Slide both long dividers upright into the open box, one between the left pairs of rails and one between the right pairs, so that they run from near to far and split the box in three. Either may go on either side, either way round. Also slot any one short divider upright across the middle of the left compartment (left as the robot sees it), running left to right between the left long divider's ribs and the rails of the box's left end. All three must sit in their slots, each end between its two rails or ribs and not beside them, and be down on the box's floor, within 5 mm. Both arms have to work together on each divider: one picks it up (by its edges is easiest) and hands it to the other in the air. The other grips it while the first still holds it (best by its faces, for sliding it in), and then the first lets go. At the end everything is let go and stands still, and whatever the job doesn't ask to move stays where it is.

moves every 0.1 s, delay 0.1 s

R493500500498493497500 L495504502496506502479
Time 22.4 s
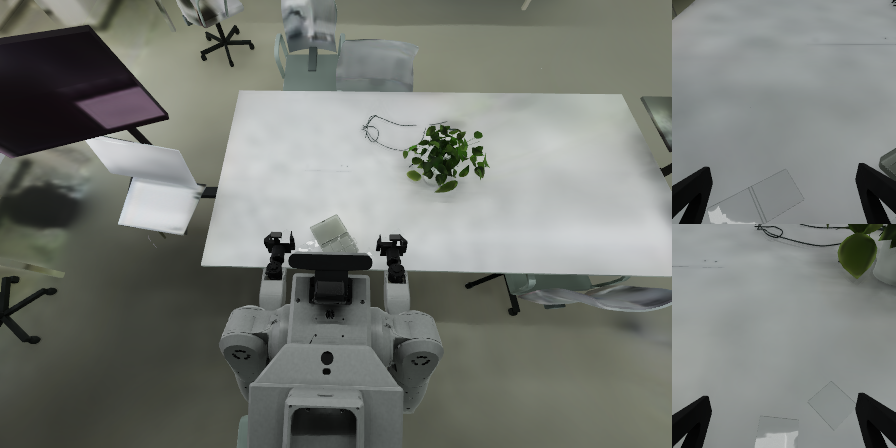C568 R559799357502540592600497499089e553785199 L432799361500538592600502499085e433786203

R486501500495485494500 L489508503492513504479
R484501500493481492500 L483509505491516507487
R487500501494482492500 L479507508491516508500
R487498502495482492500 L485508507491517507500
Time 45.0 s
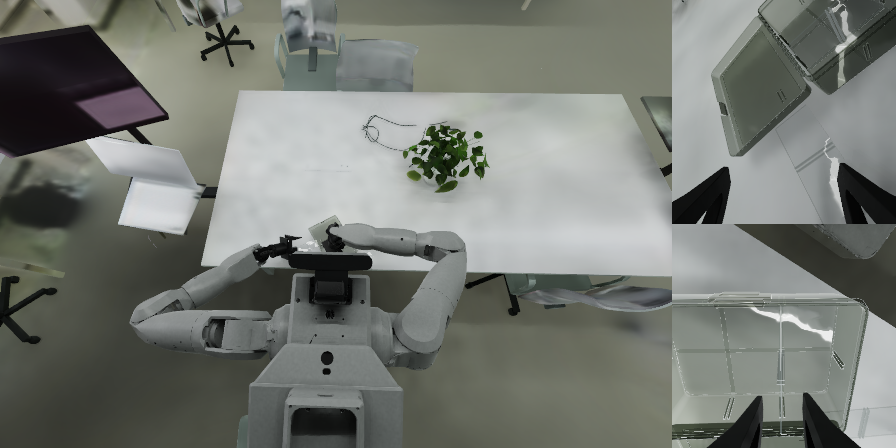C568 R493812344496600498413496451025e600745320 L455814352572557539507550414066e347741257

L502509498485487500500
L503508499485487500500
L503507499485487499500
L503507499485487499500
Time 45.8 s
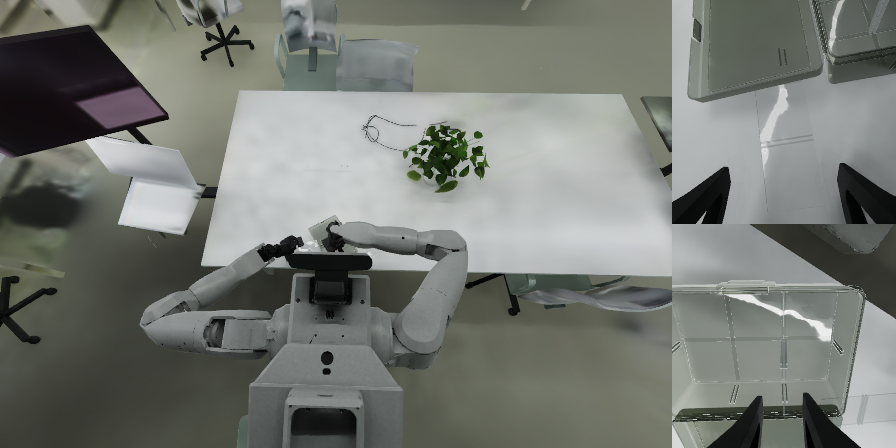C568 R494812345496600499413496451025e600744320 L454822350556576534543508410066e352749256

L503508500492492500500e511516496
L505508498498497499500
L503510495
L499509498
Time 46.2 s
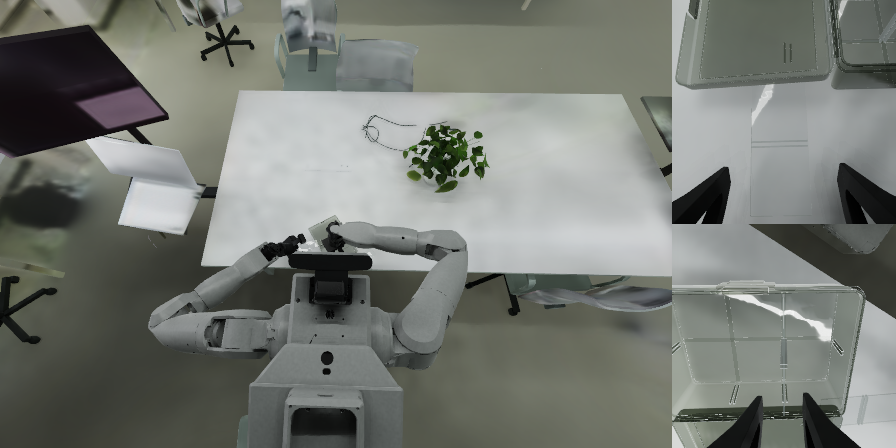C568 R494812345496600499413496452025e600744320 L455825350555577532547503412066e354753255

L499507500
L500507500
L501506498
L501504499
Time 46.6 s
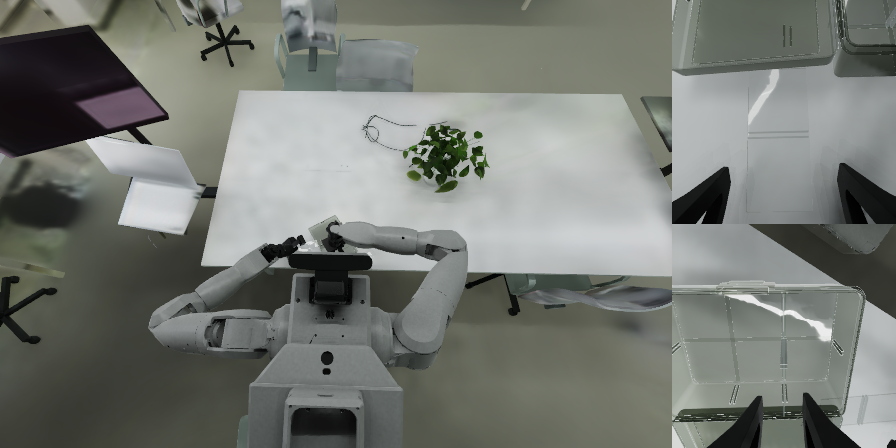C568 R494812345496600499413496452025e600744320 L455827349555577533548503412066e354753255

hold
hold
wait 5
L500502502
L500505503
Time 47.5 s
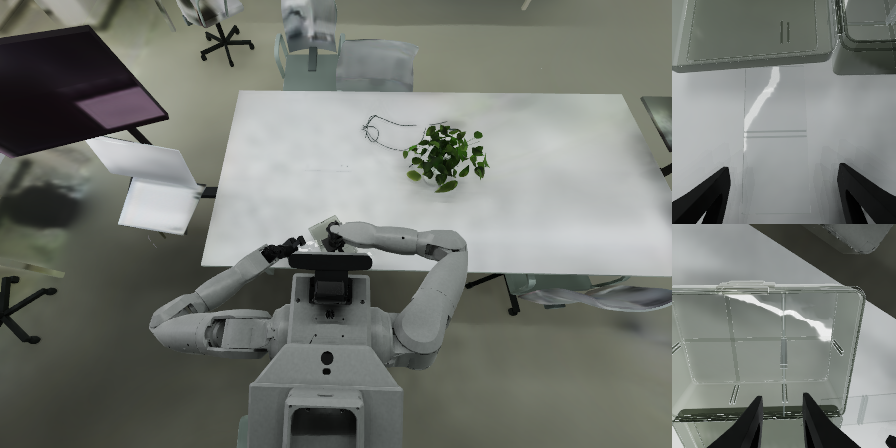C568 R494812345496600499413496452025e600744320 L455828350555577533548504412066e355754254

L500507504
L500506504500499499500
L500503505
L500503502
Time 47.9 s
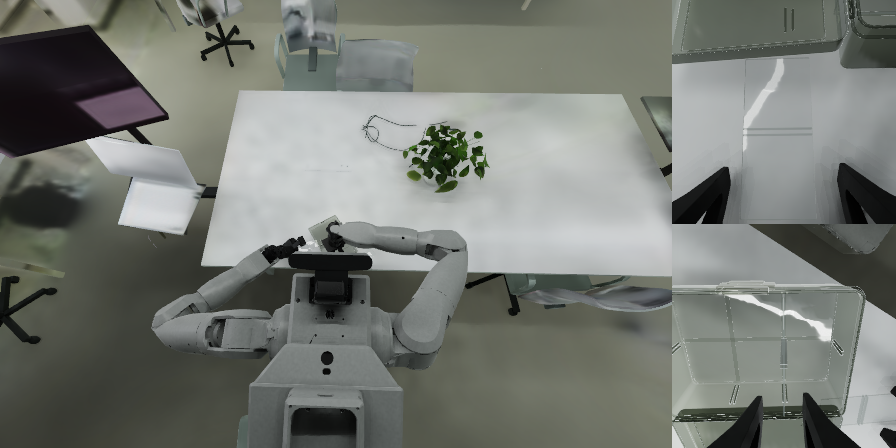C568 R494812345496600499413496452025e600744320 L454831350555577533549503413066e356755254

L500503501
L500503501
L501503500
L501503500
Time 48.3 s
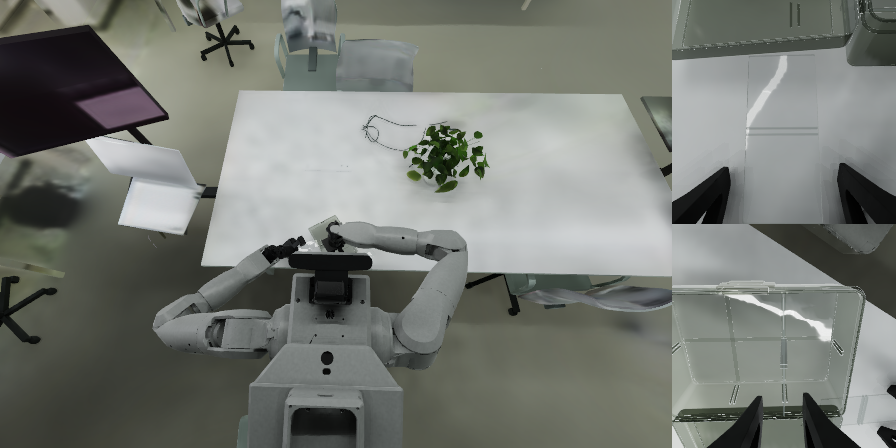C568 R494812345496600499413496452025e600744320 L454832351555577534549503413066e356756254

L501503500
L500500500
hold
hold
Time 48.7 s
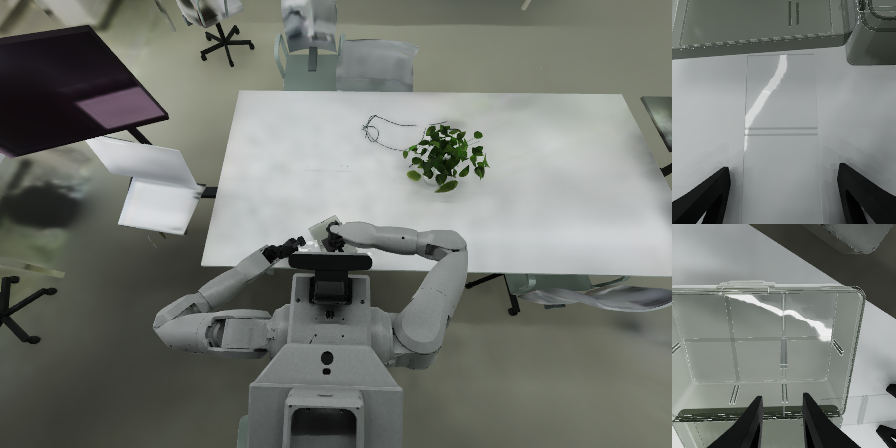C568 R494812345496600499413496452025e600744320 L454832351555576534549503413066e356756254

hold
R498498500501500502507 L500502500500500500476
R496496500501499503507 L500504500499501499476
R495495500501499503505 L500504500499501500485
R495494501501499503500 L499503500
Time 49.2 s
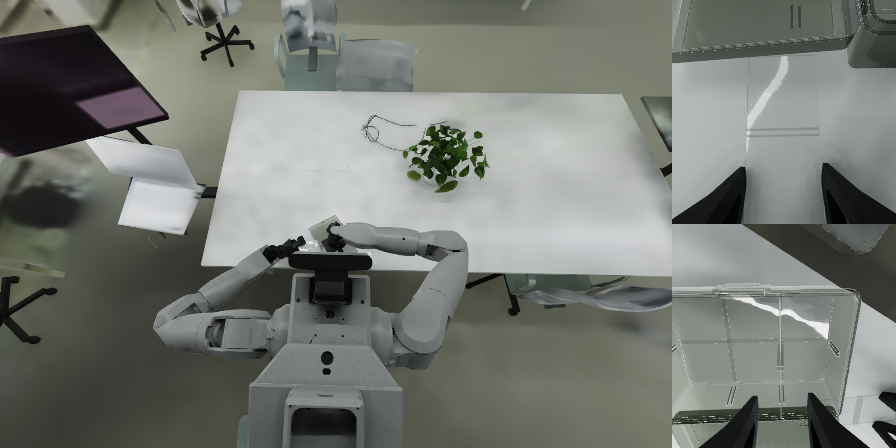C568 R493811344494600499413494451031e601744320 L455832352556576534548504413047e357756255

R494493502502499503500 L499503499
R495493501502499503500 L498503498
R494494501501498504500 L492500494499500500506
R494493501501498504500 L485496491
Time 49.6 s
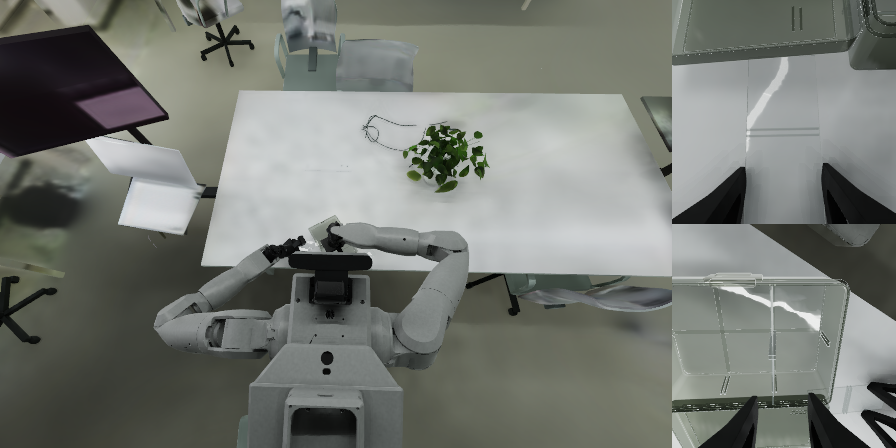C568 R491809344489599501414491450031e601744320 L454832351556576534548503412047e355754254

R496494502502499503500e502493503 L481494489
R495493500502499503500e502493504 L480495489
R495492502502499503500 L489486493
R495492503502499503500 L498477496
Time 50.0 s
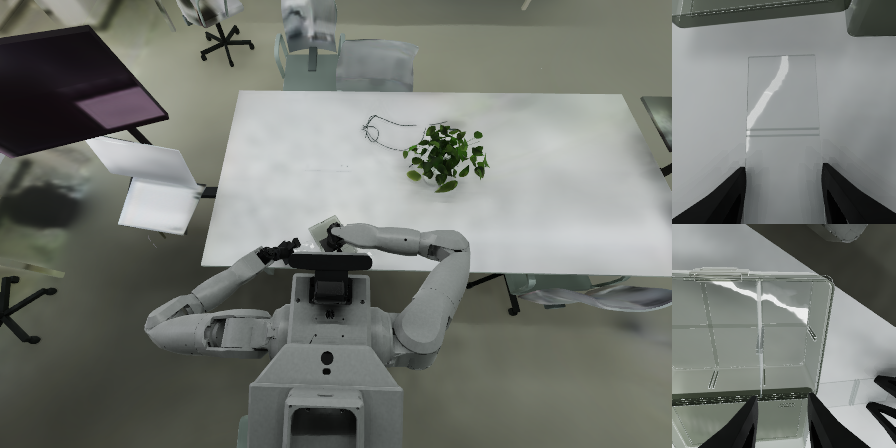C568 R489807343486599502415489448031e602743320 L448830347555577533548502412047e351749253

R495493503502499503500 L502475500507506500500
R495493502501499503500 L502480501513512500500
R494493501501499504500 L498484501515515501500
R494492502502499504500 L499485499514515501500
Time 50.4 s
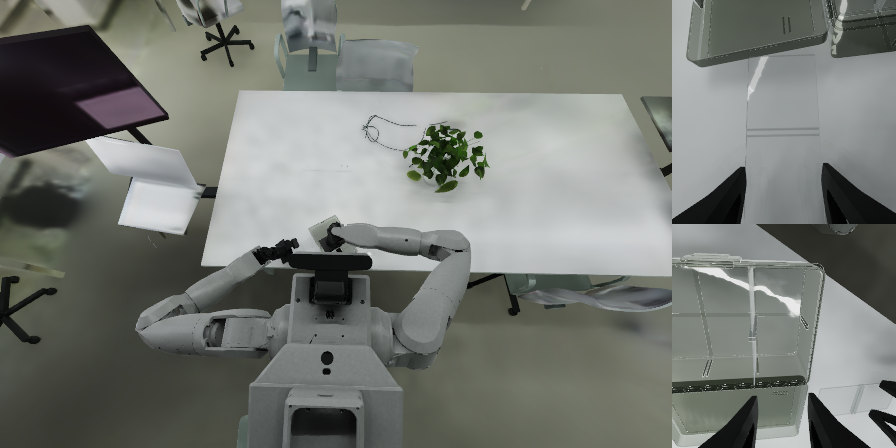C568 R487805344482598503416486448031e603743320 L448823348560572536537515408047e348744253

R495493501502499503500e502493503 L500484500515514500500
R495494500501499503500e502492504 L501481502515515500500
R495492502502498503500 L501483501515515500500
R496492504502499503500 L501483502515515500500
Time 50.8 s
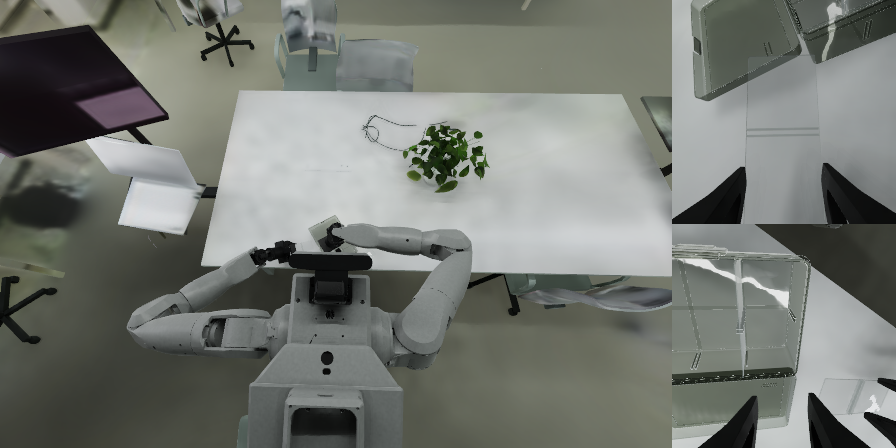C568 R485804344478597504417484446031e603741320 L448818347567564537518534408047e345739253

R495492502502499503500 L502483502515514500500
R495492502502499503500 L503484502515514500500
R494493501501499504500 L503484503515514500500
R495493502501499504500 L504484504515514500500
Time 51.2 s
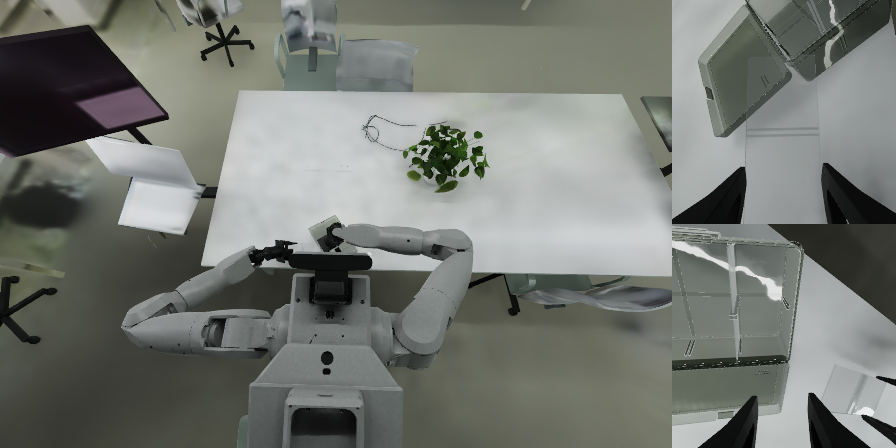C568 R483801344474596506419481445031e604741320 L450813347574557534499552415047e344736254

R496493502502499503500e502494503 L506484504515515500500
R495493501502499503500e502493503 L507485504515515500500
R494492501502499503500 L508486505516514500500e504508501
R495492502502499503500 L510488506516514500500e505511501
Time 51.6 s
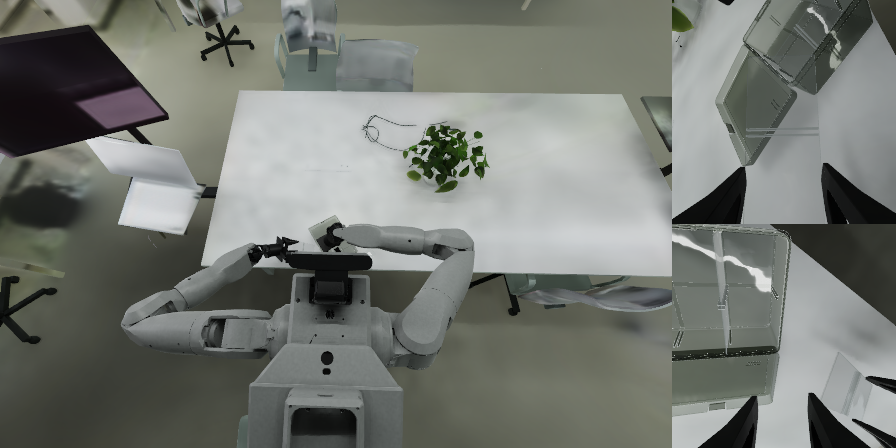C568 R482799344470595507420479444031e605740320 L452808348580552529481569430047e344736255

R495493501502498503500 L514489504515514499500
R495492502502499503500 L514493501513515499500
R495493502501499503500 L513492505514514499500
R494493501501499504500 L513491508515514499500
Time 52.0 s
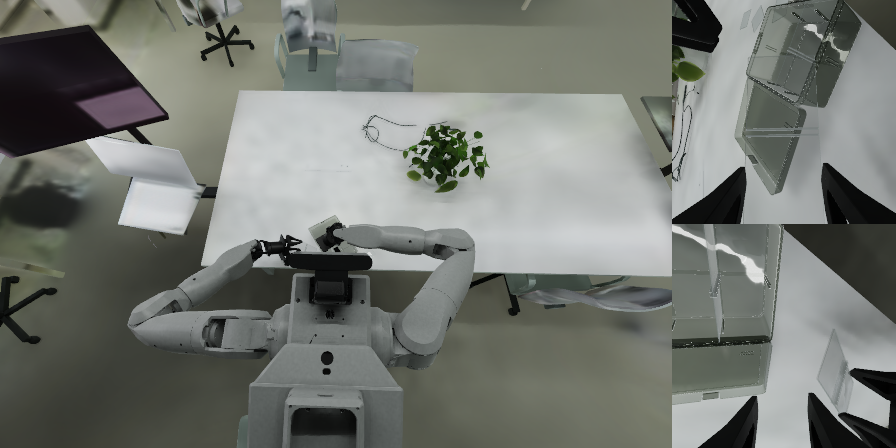C568 R480797345466594508422476442031e605739320 L457806348587545521468582453047e347742257

R495493502502499504500 L515491507516514499500
R496493501502499503500e502494502 L515492506515515499500
R495493500501499503500e501493503 L515493506515515499500
R495492502502498503500 L514493507515514500500
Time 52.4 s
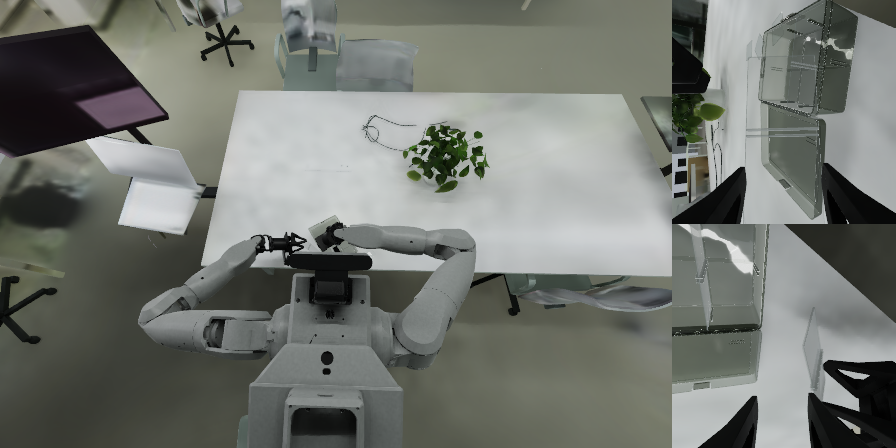C568 R478795344462592509424474441031e606739320 L461805350590542513462589476047e351747260

R495492502502499503500 L514493506515514500500
R496494501502499503500 L513493505513513499500e506505518
R496495501 L509494505509509499500e501498518
R497499502 L505493506507506500500
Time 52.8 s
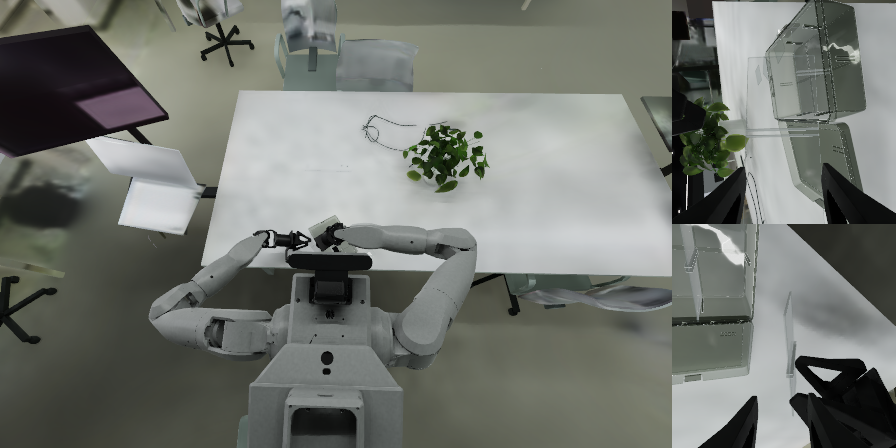C568 R477793345459591510425473439031e606738320 L467805350592539504461592498047e354751264

R497503502 L502491509507505500500
R495505502 L504493506507506500500
R495507502 L506495503507507500500e499493516
R496505502 L507495502506506499500e497490517
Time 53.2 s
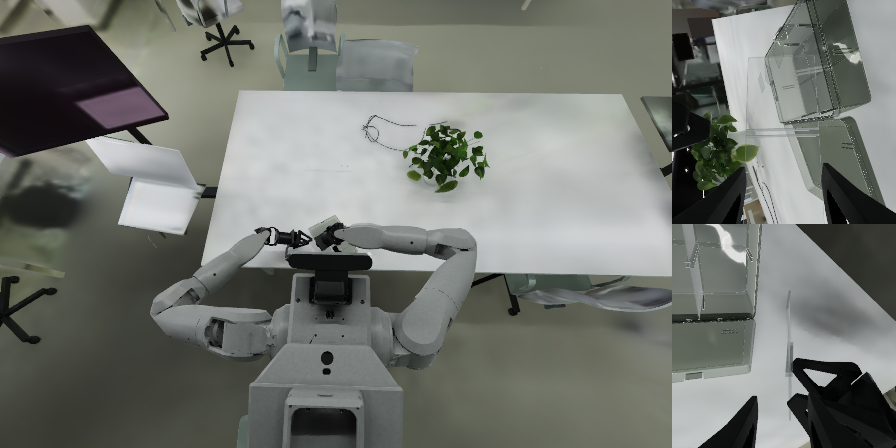C568 R477795347459590511425473440031e606739320 L469804350592539500461592509047e354750269

R496502500 L503494504504504500500
R497500499 L496493509
L497493507
L499497501
